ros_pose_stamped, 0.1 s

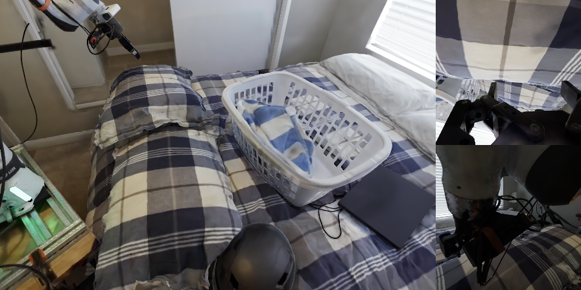R 630 190 293, 40 -42 -82, 44 87 -23, 87. Camera 81 -727 721, 56 45 -69, 64 -76 2
pose: {position: {x: 0.6298, y: 0.1896, z: 0.2925}, orientation: {x: 0.192, y: 0.933, z: -0.172, w: 0.250}}
gripper: {position: 0.0874}

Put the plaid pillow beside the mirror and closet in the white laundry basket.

pose: {position: {x: 0.6331, y: 0.1860, z: 0.2696}, orientation: {x: 0.191, y: 0.934, z: -0.172, w: 0.249}}
